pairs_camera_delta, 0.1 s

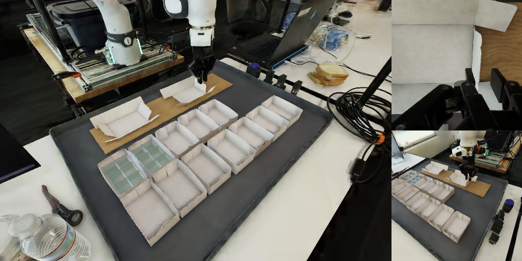R 27 -212 791, 2 68 73, 75 -49 44, 26. Camera 469, 1 -70 -72

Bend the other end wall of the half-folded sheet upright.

position x=-37 y=+4 z=-35 rotation rx=-0.7 ry=-0.9 rz=+0.8 grip=+12
